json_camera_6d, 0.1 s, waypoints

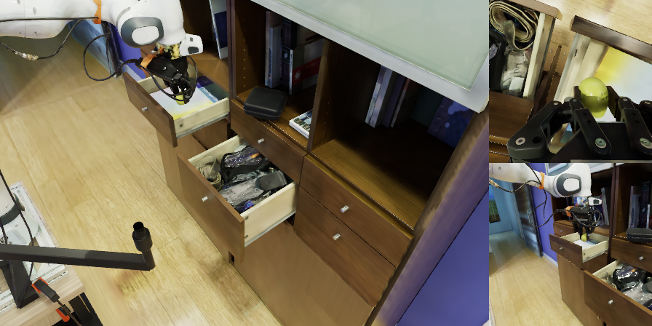R -204 -213 1223, 3 66 75, -83 -40 39, 38. Camera 1056, 0 -72 -69
{"arm": {"position": [-0.204, -0.213, 1.223], "rotation": [-0.563, 0.629, -0.536, -0.826, -0.404, 0.394], "gripper": 0.038}}

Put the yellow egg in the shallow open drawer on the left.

{"arm": {"position": [-0.237, -0.207, 1.298], "rotation": [-0.603, 0.604, -0.522, -0.796, -0.409, 0.447], "gripper": 0.000}}
